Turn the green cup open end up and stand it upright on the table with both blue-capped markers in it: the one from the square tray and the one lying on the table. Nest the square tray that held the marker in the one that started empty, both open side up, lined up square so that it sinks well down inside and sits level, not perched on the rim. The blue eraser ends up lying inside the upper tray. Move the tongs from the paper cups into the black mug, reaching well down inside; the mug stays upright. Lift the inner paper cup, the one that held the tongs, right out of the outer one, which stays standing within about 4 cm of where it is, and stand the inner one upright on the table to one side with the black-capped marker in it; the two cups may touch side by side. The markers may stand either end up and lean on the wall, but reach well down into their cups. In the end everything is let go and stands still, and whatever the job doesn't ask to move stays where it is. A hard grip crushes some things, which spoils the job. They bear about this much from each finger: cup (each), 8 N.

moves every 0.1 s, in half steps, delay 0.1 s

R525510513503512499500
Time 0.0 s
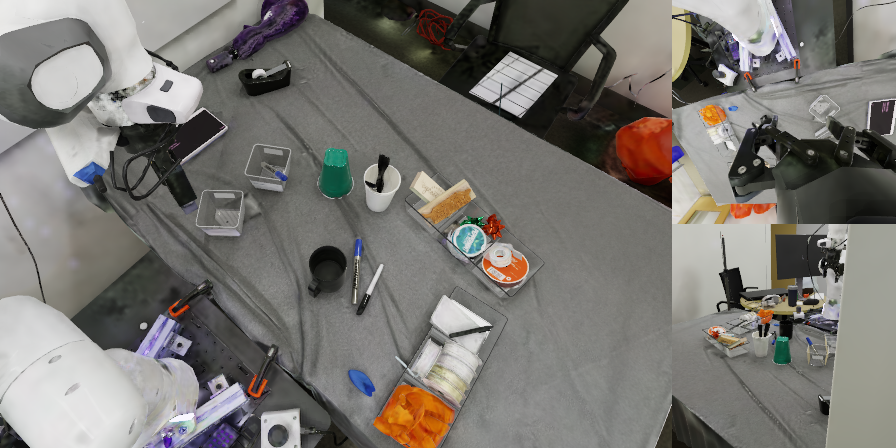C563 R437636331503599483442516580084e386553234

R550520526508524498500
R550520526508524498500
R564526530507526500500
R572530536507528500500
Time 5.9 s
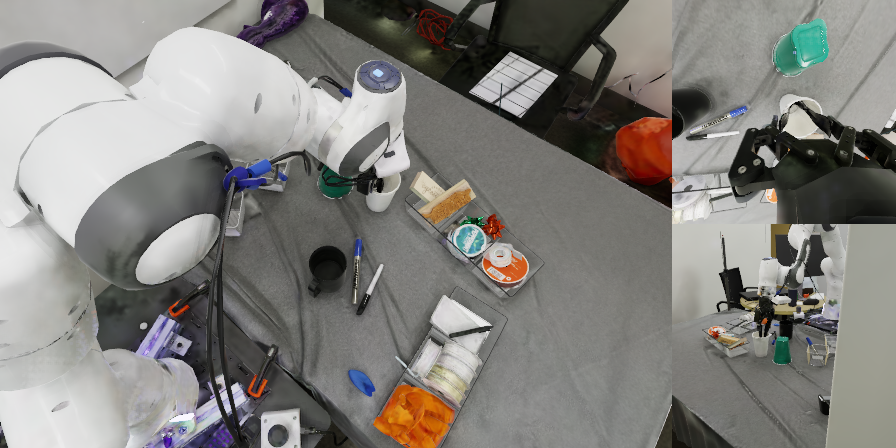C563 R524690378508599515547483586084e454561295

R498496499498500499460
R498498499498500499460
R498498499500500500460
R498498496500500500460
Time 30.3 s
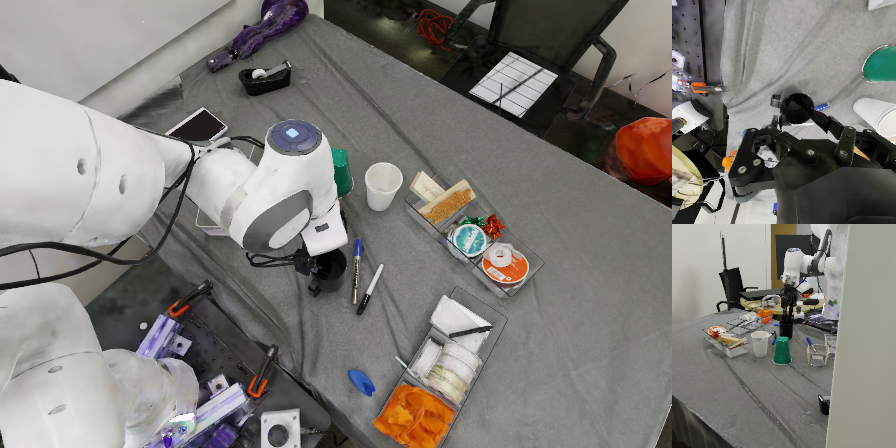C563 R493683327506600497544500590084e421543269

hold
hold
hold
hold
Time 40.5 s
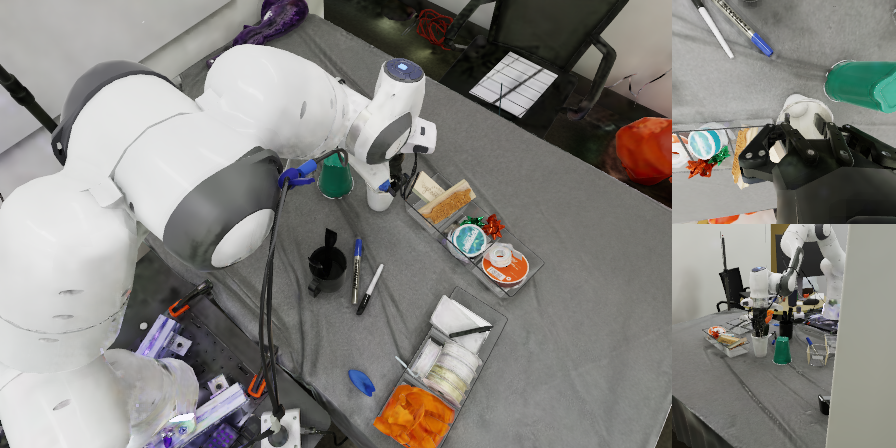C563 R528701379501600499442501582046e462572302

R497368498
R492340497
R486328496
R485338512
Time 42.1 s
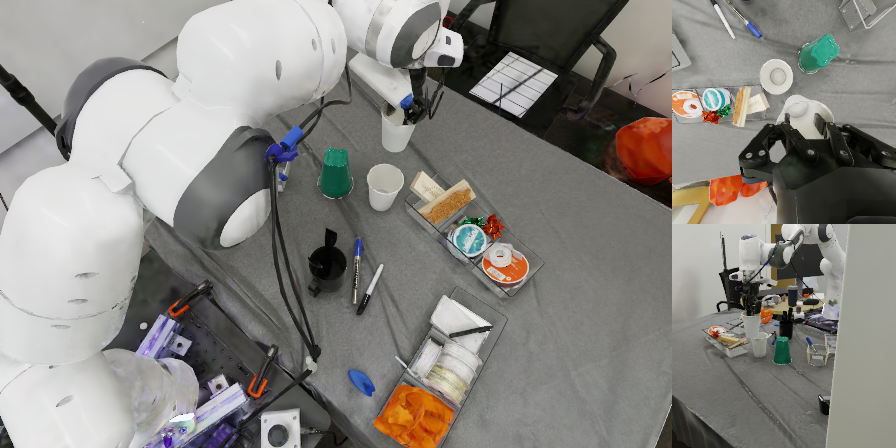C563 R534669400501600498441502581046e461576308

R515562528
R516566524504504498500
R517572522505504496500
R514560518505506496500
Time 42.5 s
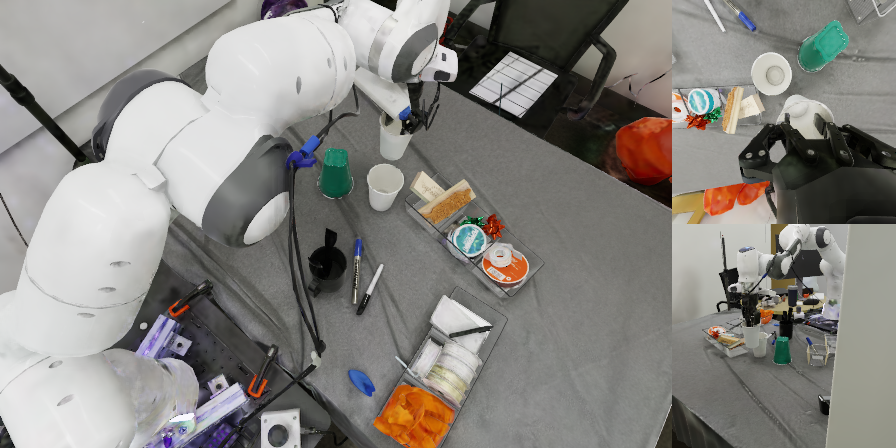C563 R535680402499600497441502581046e464583312

R513554517504506498500
R512544515504504498500
R512538515505504496500
R513534513505504496500
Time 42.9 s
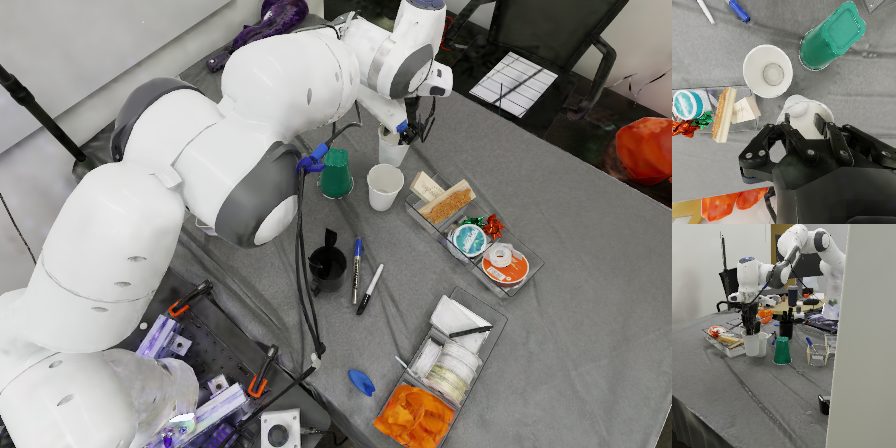C563 R535690403499600497441502581046e465587314

R511528512505504496500
R510522511504504498500
R510518511504504498500
R510516511504504498500
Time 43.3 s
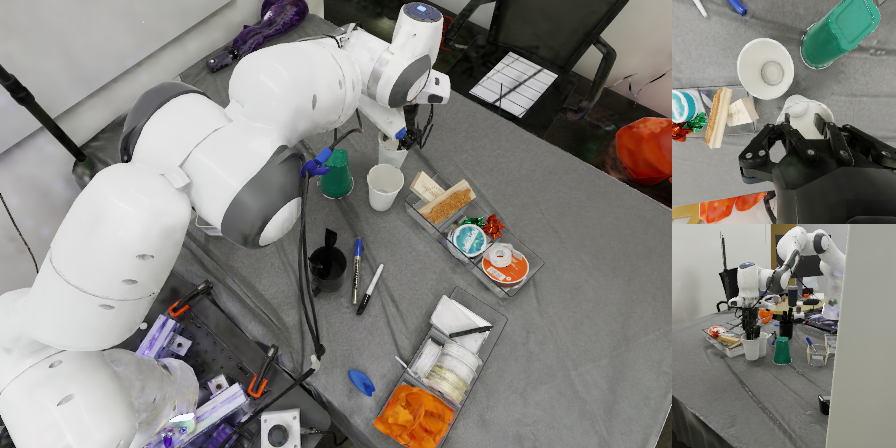C563 R535695403499600497441502581046e466590315

R511516512505504496500
R511518512505504496500
R511512512505504496500
R510506511504504498500
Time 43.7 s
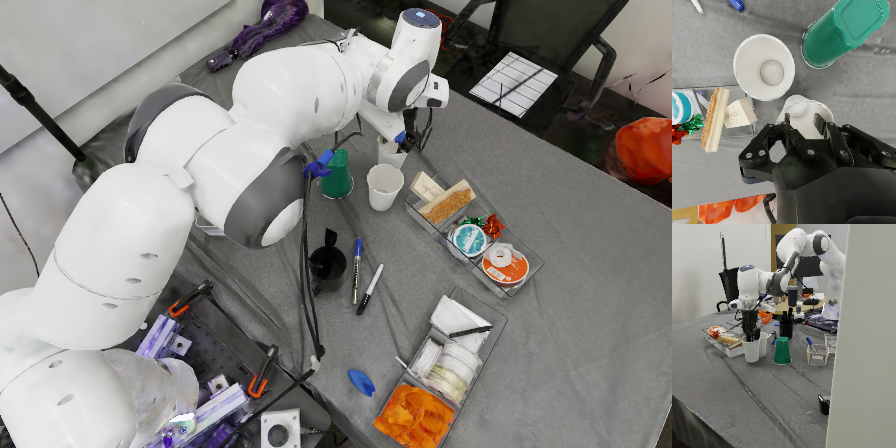C563 R536697403499600497441502581046e466591315

R510500511504504498500
R510498511504504498500
R510496511504504498500
R508498510504504498500
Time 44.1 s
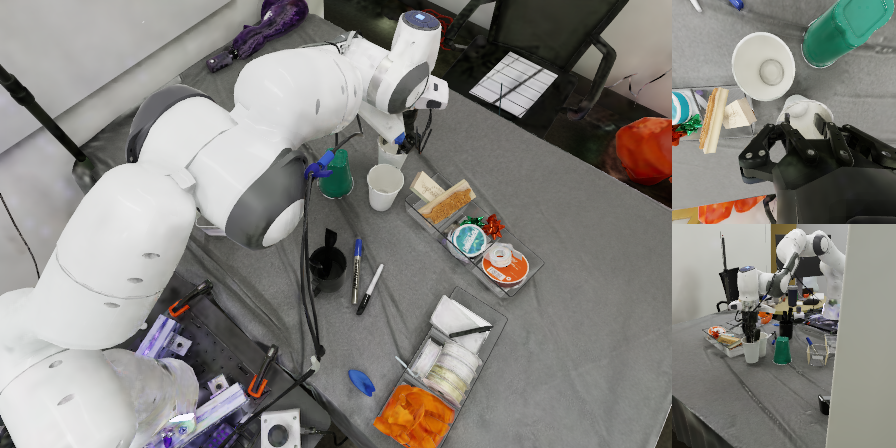C563 R536698403499600497441502581046e467591315

R506498509
R506500506
R502502504
hold
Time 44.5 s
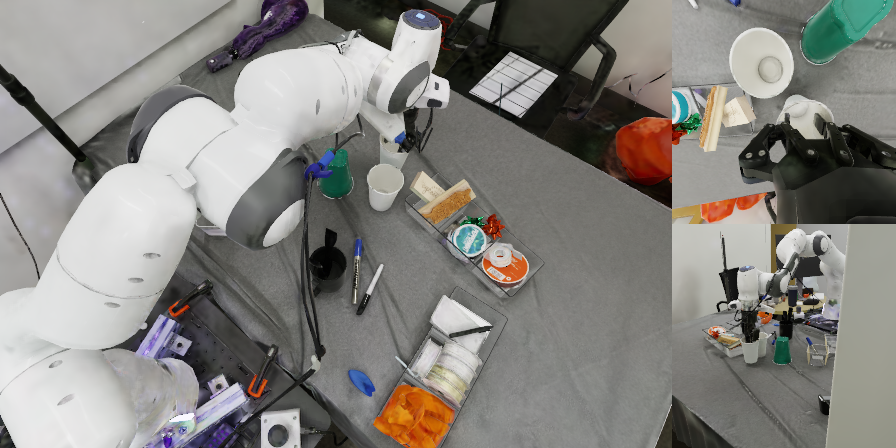C563 R537698405500600499443501582046e467592315

hold
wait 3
R498510499499500497500
R497522498
R498532496
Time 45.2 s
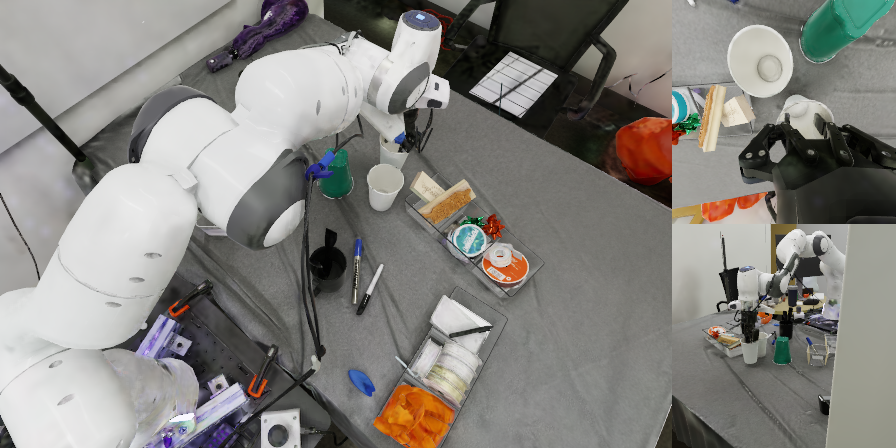C563 R537698405501600499443501582046e467592316

R497538493
R497530493
R497518493
R499506494
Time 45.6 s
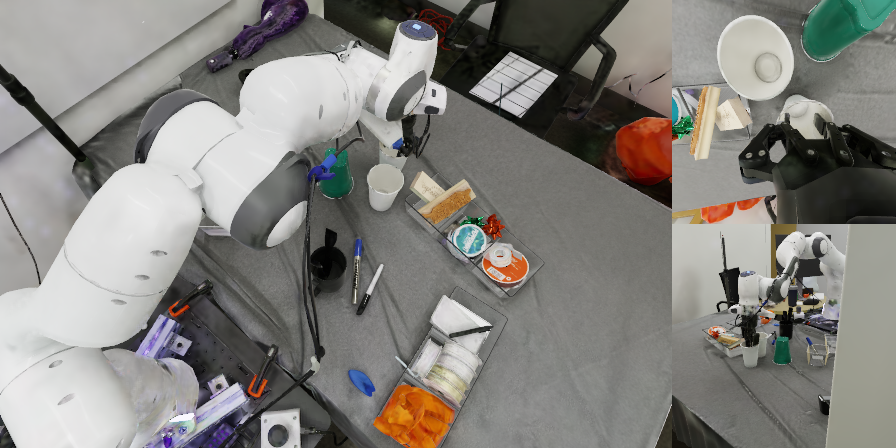C563 R537703405501600499443501582046e467594316

R497502493
R497502493499500497490
R497502493499500497490
R497502493498500499491
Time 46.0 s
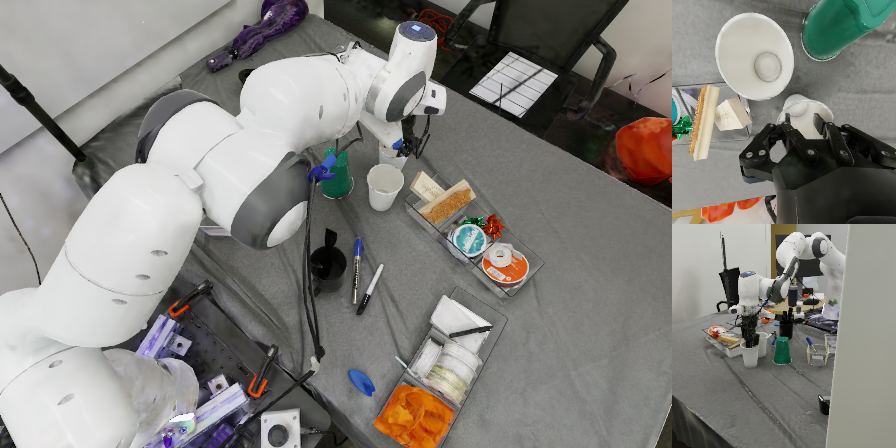C563 R537703405502600499443501582040e467594316

R495500492
R497496493
R500500500
hold
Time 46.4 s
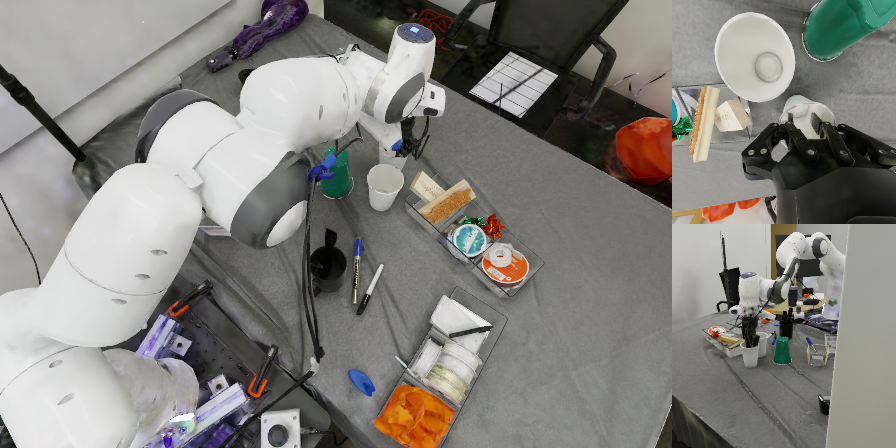C563 R537704405502600499443502582035e467594316

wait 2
R498464499
R498430496
R496392488496494502500
R492368476493490507500
R483382449488484511500
R479406428489482514500
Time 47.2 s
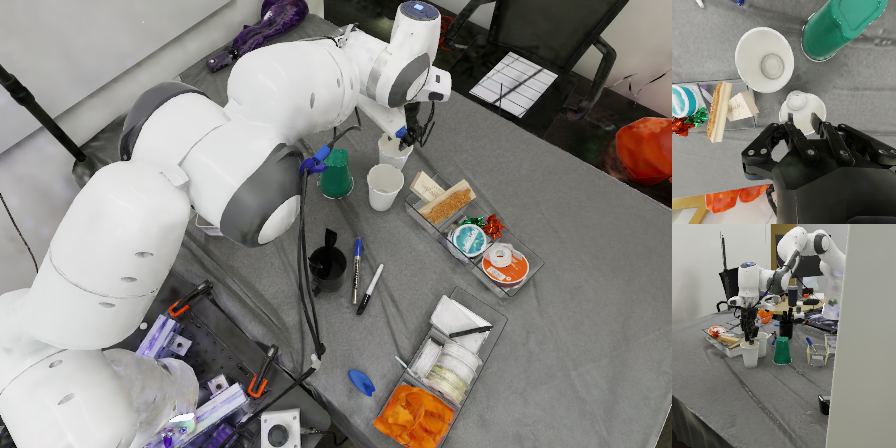C563 R538691404503600498442504581035e465589315

R478438418490482515500
R474466403489482517500
R468480397491480518500
R463486397491480518500
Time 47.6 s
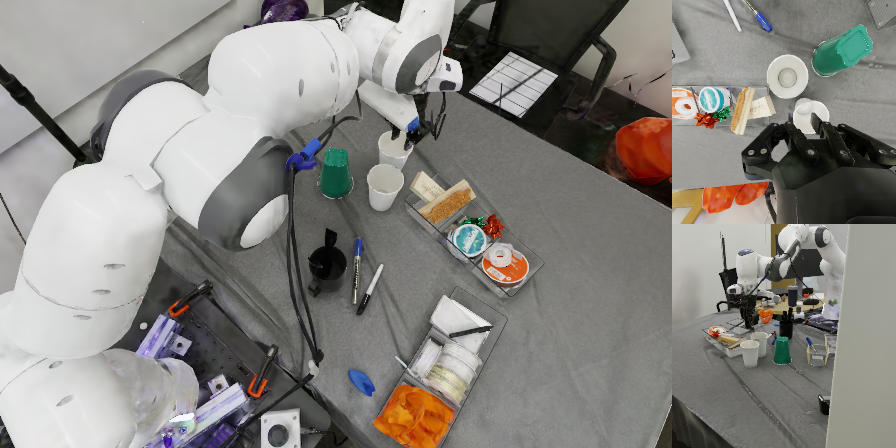C563 R538682394500600492436507577035e464581310

R460488395491480518500
R458490393491480518500
R457490395491482518500
R457496395492482516495
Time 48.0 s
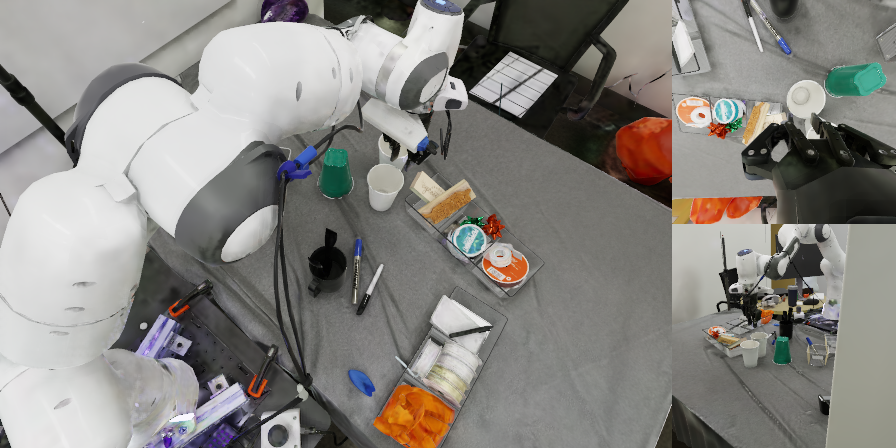C563 R536682379496599486430507571035e463574304

R459498396492480516495
R460502399492480516500
R464506399493480515500
R467510402493480515500
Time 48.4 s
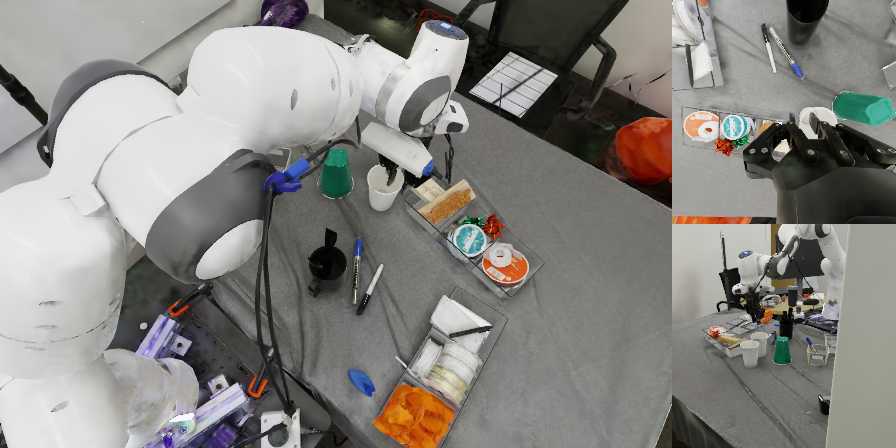C563 R533684364491598481425506566030e462569299

R469514403494480513500
R473520408494480513500
R475526411494478510500
R479532416494478510500
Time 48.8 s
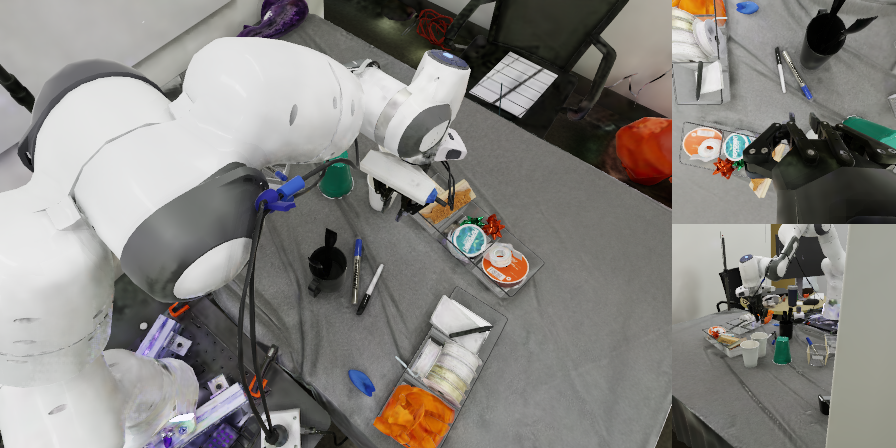C563 R530688349487596474420505560030e461566295

R480544426496478510500
R485552434496480510500
R488554443496482510500
R493540462500484507500
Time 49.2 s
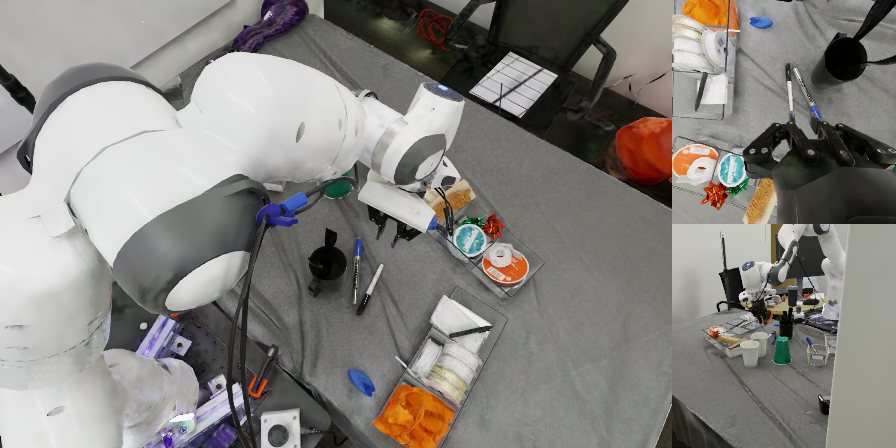C563 R527695337484594468416504554030e462566293

R497542482500486507500
R501544494501486506500
R503544499501488506500
R505542503501488506500
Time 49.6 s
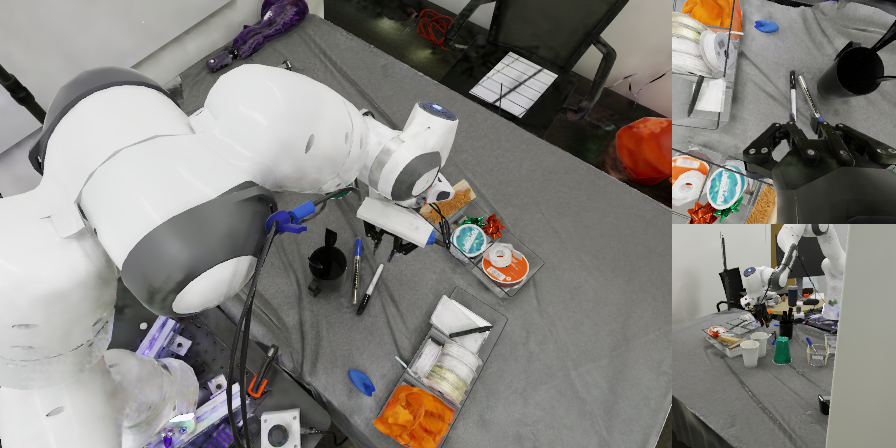C563 R525701332484592465413503549030e463567293

R505538503501490506500
R508530505501490506500
R509526508502492504500
R512524510502492504500
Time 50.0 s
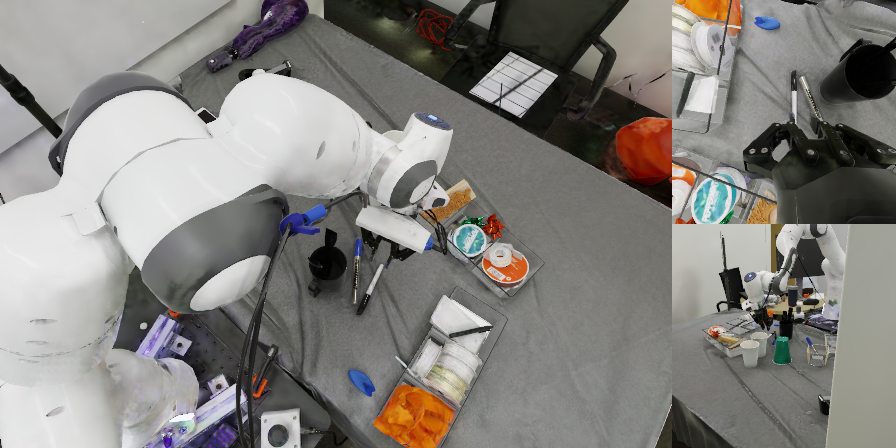C563 R524706330483591463412502547030e465569294

R514524511502492504500
R514522511502492504500
R515518514503492502500
R515512514503494502500
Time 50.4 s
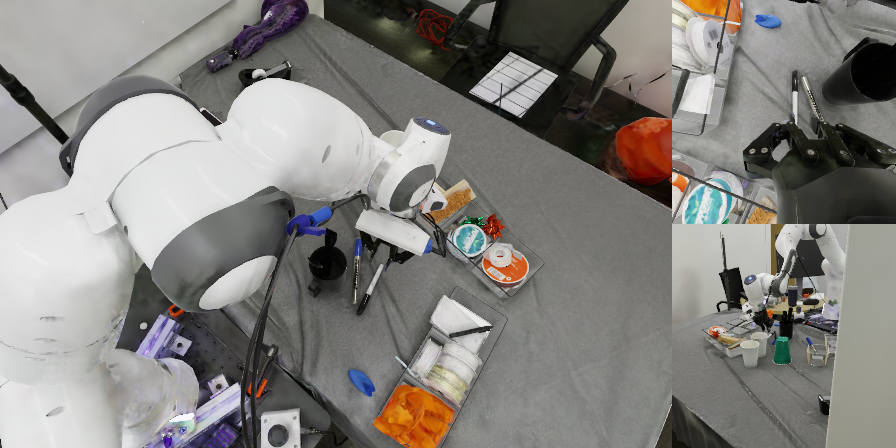C563 R524709330482591462411502546030e466571295

R515508514503494502500
R514506516503494502500
R514504516503494502500
R514506516503494502500
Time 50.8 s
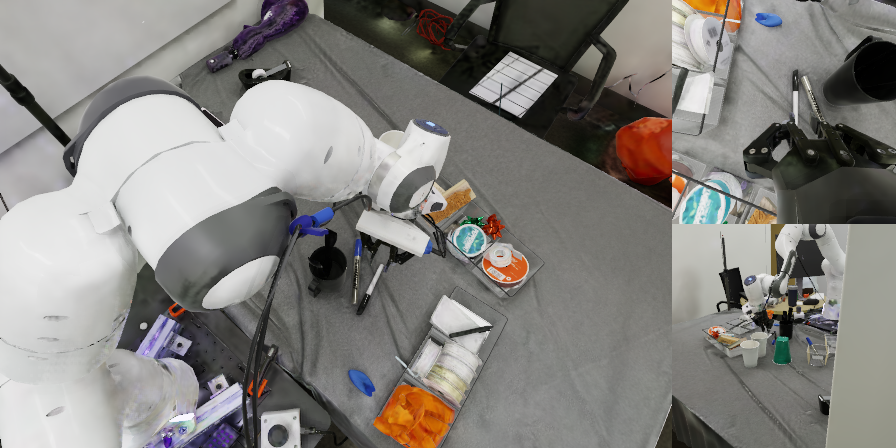C563 R524710330483591462411502545030e467571295

R510506514
R505504510
R503504507
R500500504
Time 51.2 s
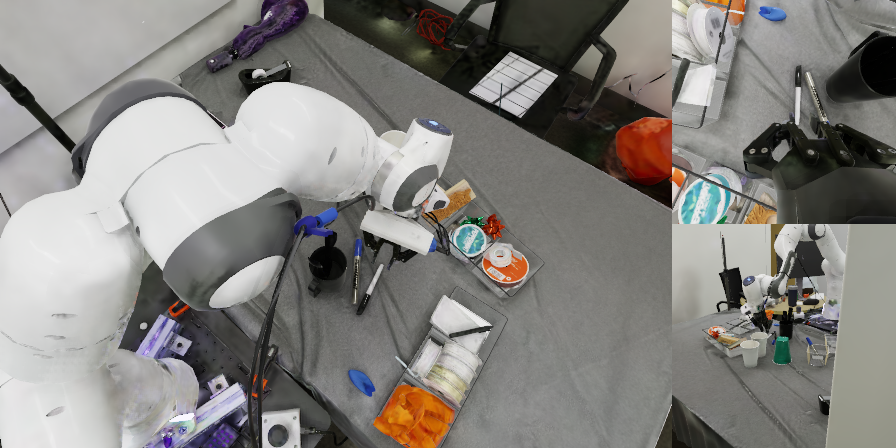C563 R526710331483591463410501543030e467572295

R496498502
R494496501
R496496500
R497496498
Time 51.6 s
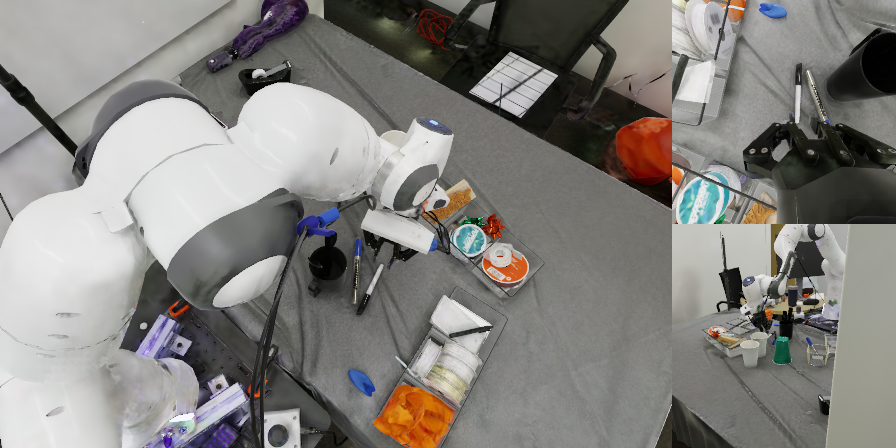C563 R526711332483591463410501543030e468573296

R498496496
R498496496
R498496496
R498496496
R498496496
R498496496
R497496498
R496496500
R496496500
R497496501
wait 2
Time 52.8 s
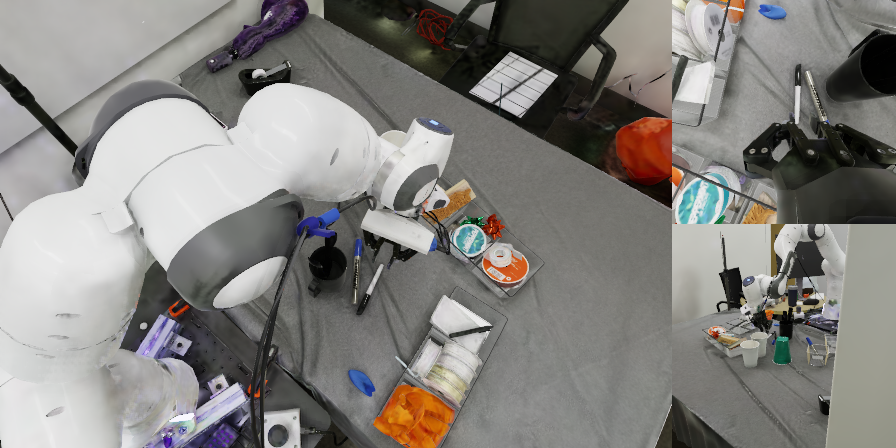C563 R526710332483591463410500543030e468573295

hold
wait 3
R494518494
R493534489500504500500
R492546486
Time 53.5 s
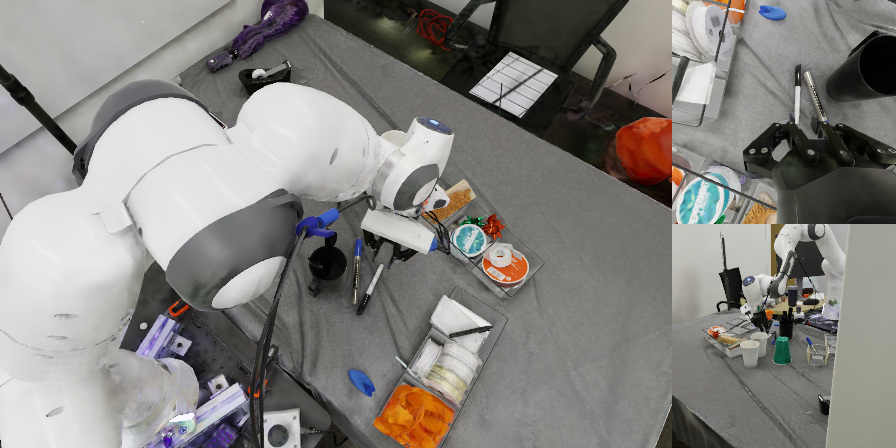C563 R526710331482591463410500543030e468573295

R496558488
R501562494
R507562497
R510548499
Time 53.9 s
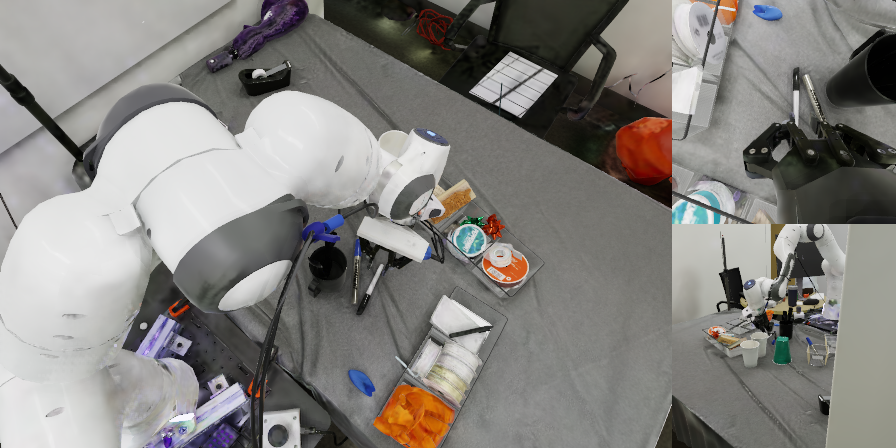C563 R523715329480590462411499545030e469574295

R513534501503500495500
R515524502501500494500
R517520503501498494500
R517518503501498494500
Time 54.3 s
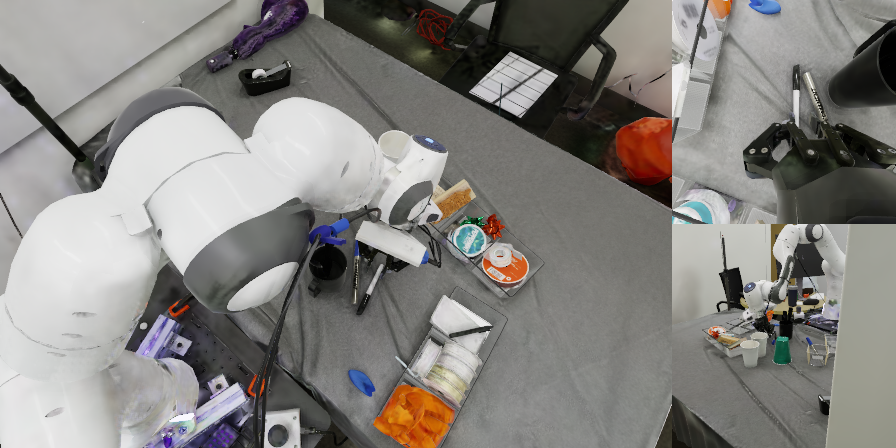C563 R523718328479590463411498545030e470576296

R517518503501498494500
R513518501
R510514499
R506508501499498497469
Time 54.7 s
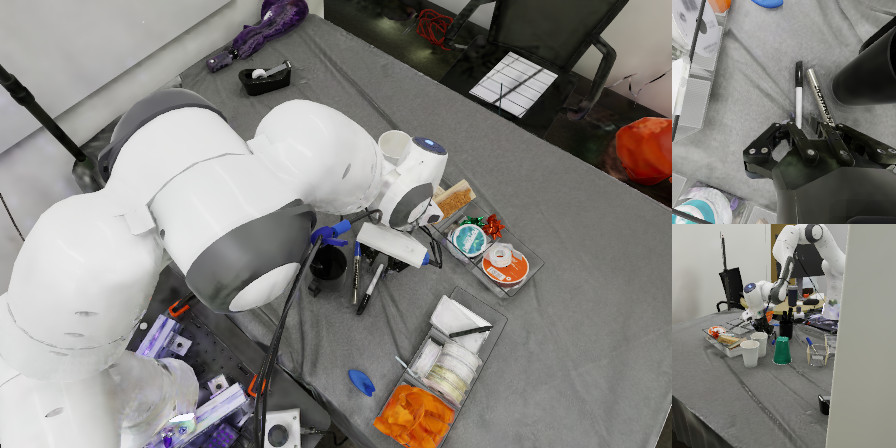C563 R524720329481591464411499545030e471576296

R503502502499500497469
R502498504498500499472
R501496503500500500482
R502496501500500500490
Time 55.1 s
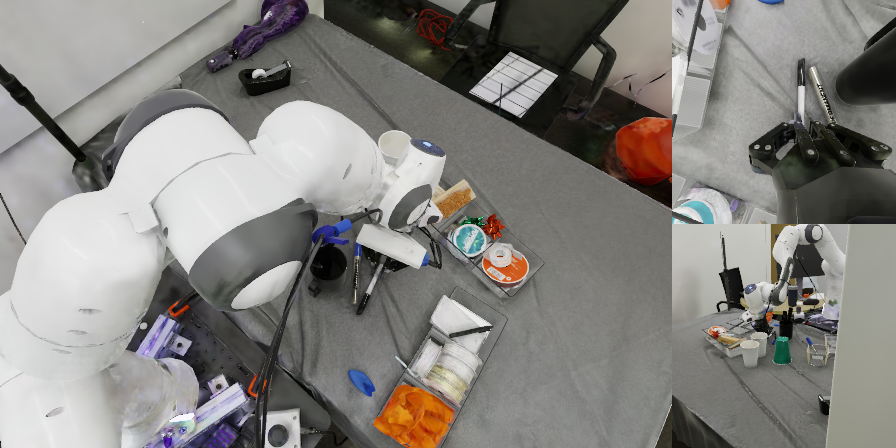C563 R524721329482591464411500545010e471577297

R501498498500500500490
R501498498500500500490
hold
hold
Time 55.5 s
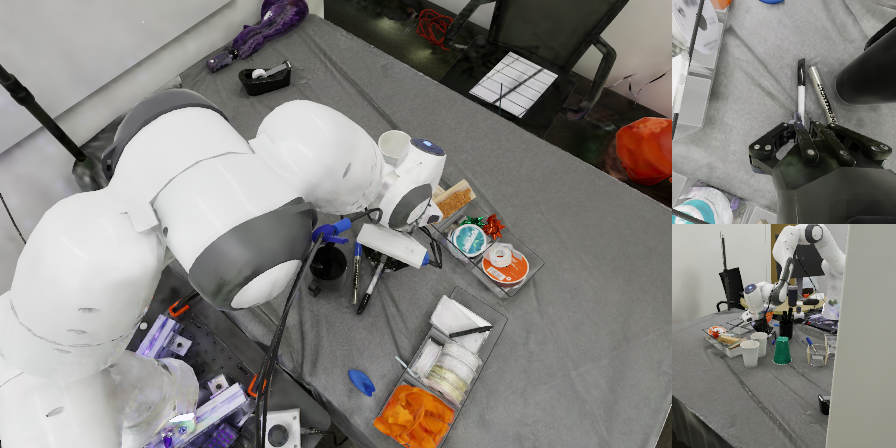C563 R525721329482591464411501545010e470576297

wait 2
R499472502
R500446504
R504414528
R506388551
R505382574501504498490
R502386587505510496490
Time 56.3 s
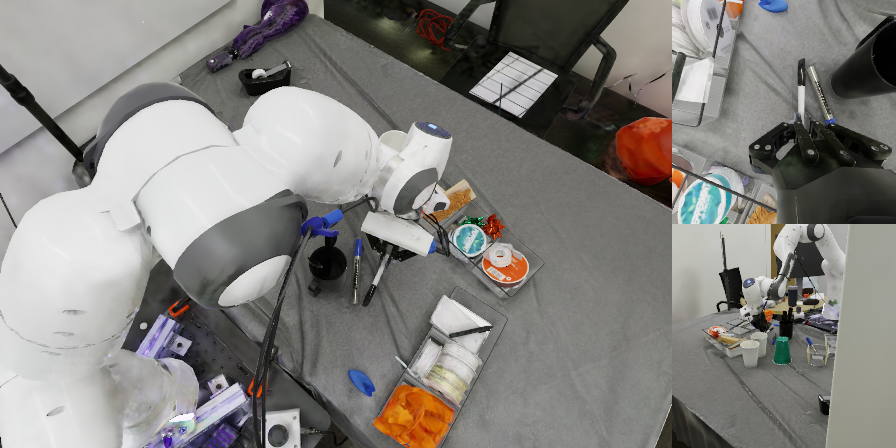C563 R528711333485592464410503544010e468573296

R500404583511520486490
R500420575514528478490
R499430566517532473490
R501434567521534471490
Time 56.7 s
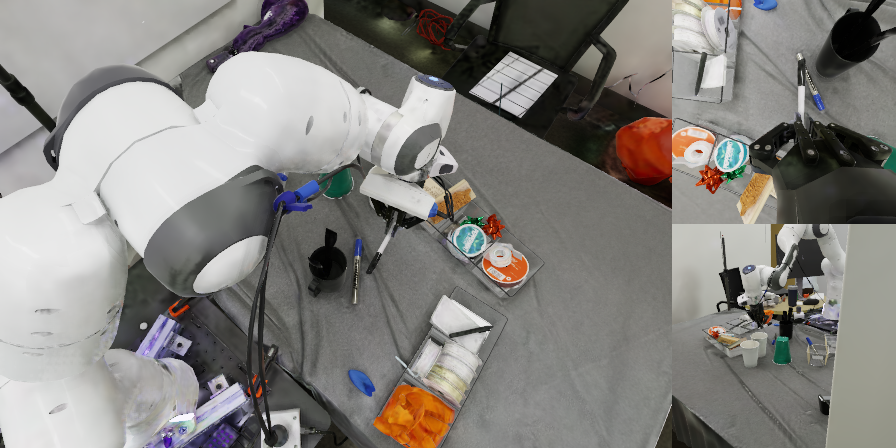C563 R531696347492595469415510552010e463569297

R500436564523534467490
R498436560521536466490
R500436557522536464490
R502436553521534463490
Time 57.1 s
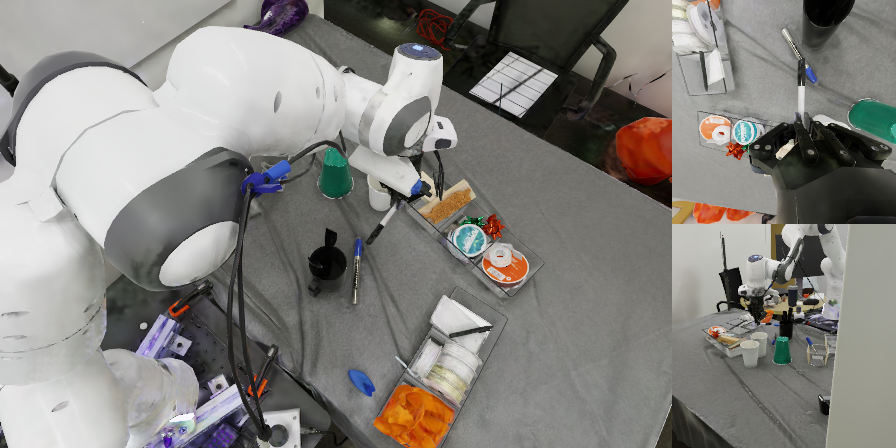C563 R534687359505598480428517567010e457564297

R503438552519534462490
R506438551519534462490
R506440554519534462490
R506440554519534462490
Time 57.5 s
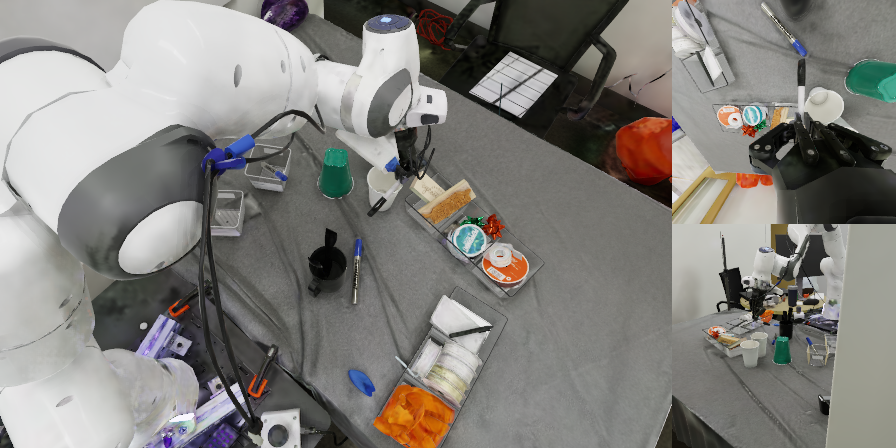C563 R536677370522597488445522580010e451561297

R508442555519534462490
R510444556521534463490
R513444558521534463490
R518444561521534463490
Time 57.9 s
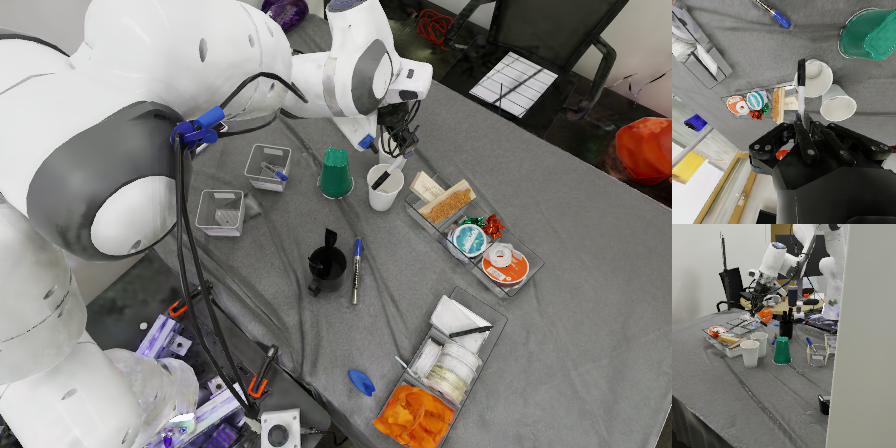C563 R538668380540591492465523591010e446559299

R521446565521534463490
R524448571521534463490
R527458574518532464490
R527470569514532466490
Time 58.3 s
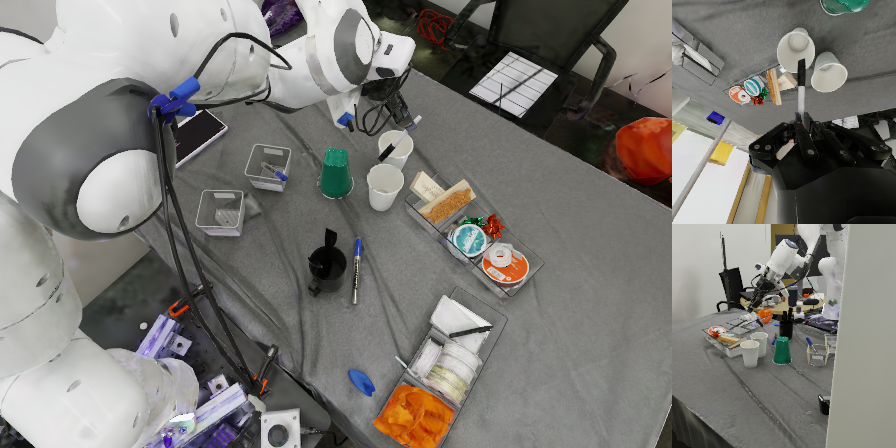C563 R539659391556583495484517597010e442560303

R526484552509526475490
R528500546510528473490
R529510537510528473490
R525514528508524476490
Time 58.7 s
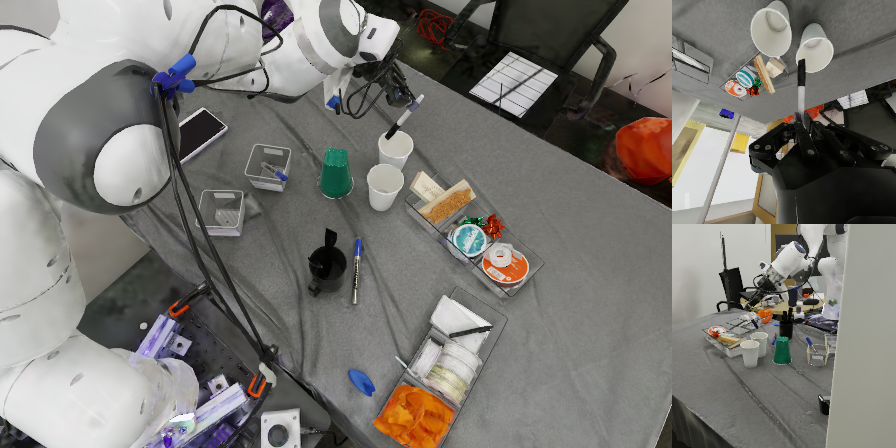C563 R541655400566575494499509600010e441563309

R520522517506522480490
R516524508504518482490
R514524500502516485490
R514524497501514487490
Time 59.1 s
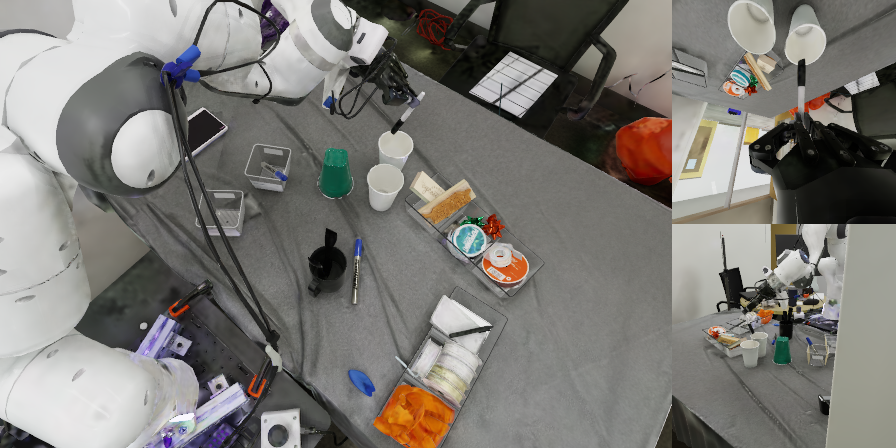C563 R543657404573568491509503600010e440567314

R512524496501514487490
R509522496501514487490
R509522496500512488490
R508516495498510492490
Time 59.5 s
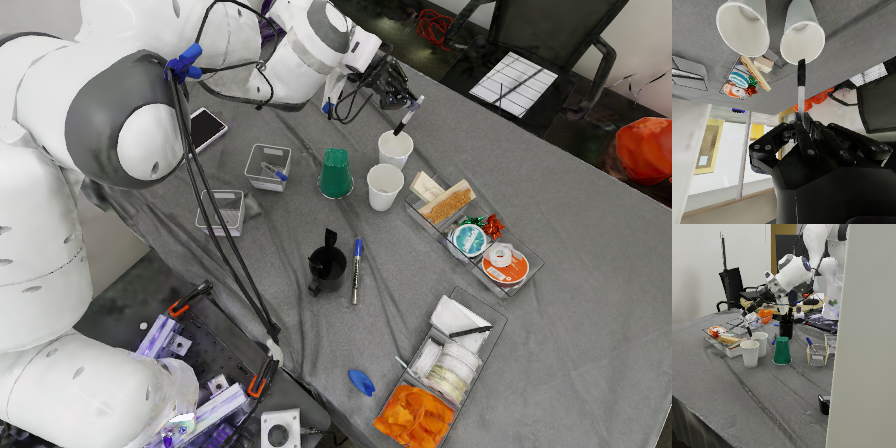C563 R543660404576564489514500599010e439570317

R509510494496508495490
R510506492495506497490
R508504491495504497490
R508506491497504498490
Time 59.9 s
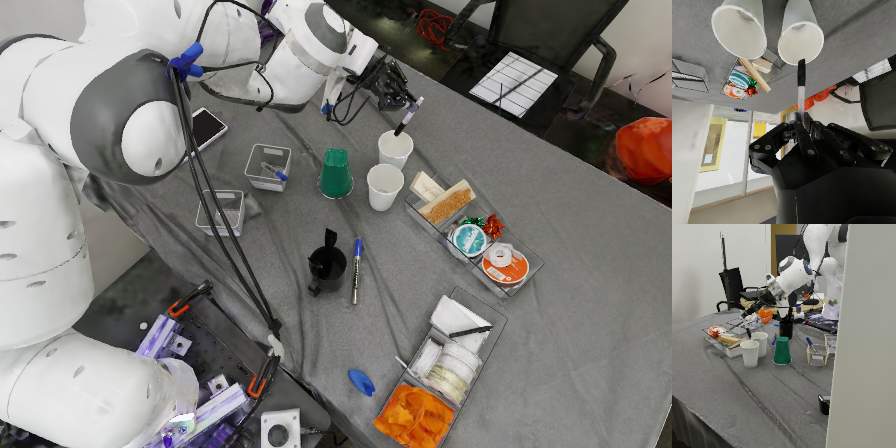C563 R543661405577563488516499599010e439571318

R505506492497504498490
R504506493
R504504498
hold
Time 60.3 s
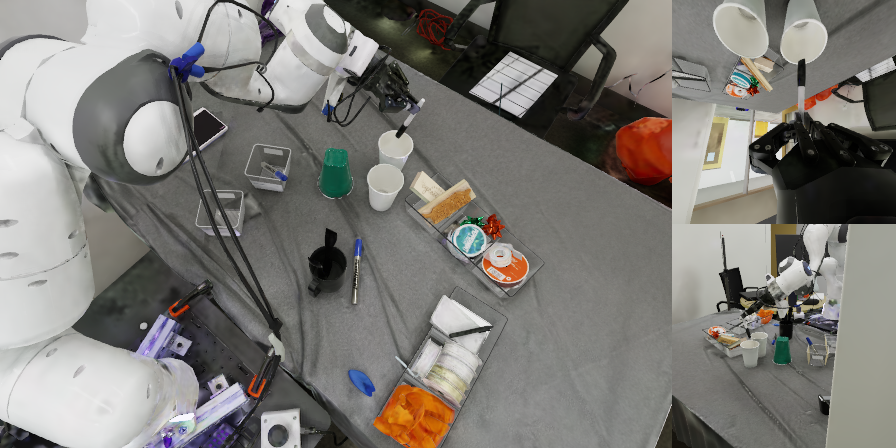C563 R544662404577562486518500598010e439571319

hold
hold
hold
hold
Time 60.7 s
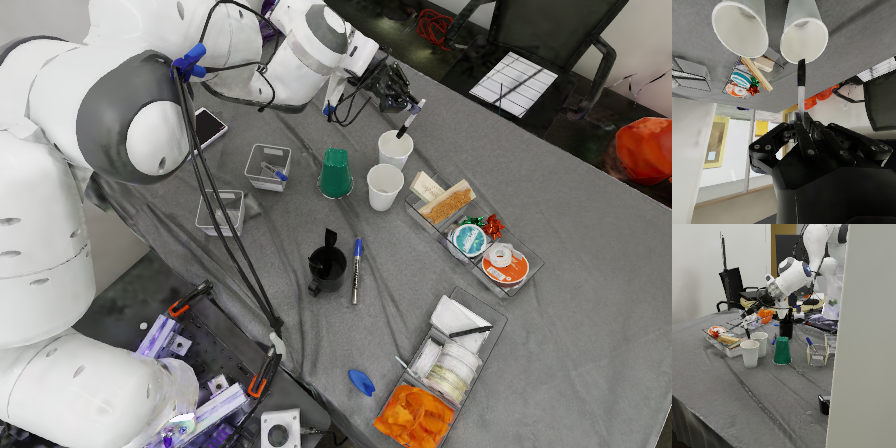C563 R544662404578562486518500598010e439572319

hold
R499512502
R500524504
R499542506
R499556509
R501570510
R501578510
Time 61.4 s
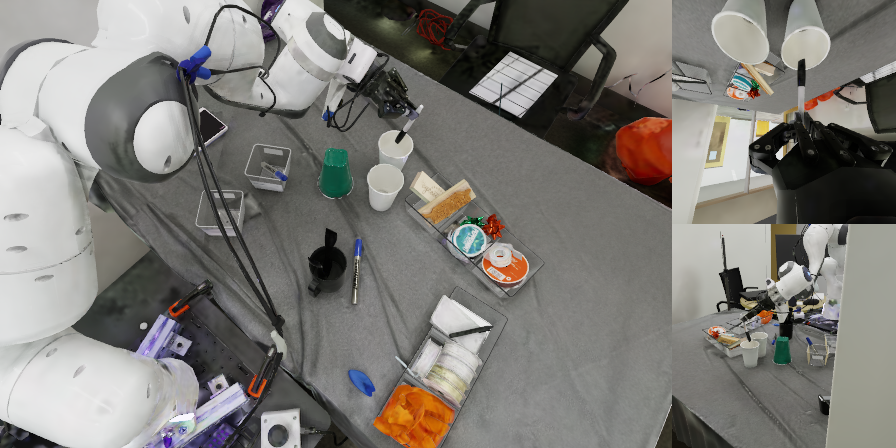C563 R544667403578561484519501598010e440574321

R503582511
R503582514
R505578515
R506574513503496502490
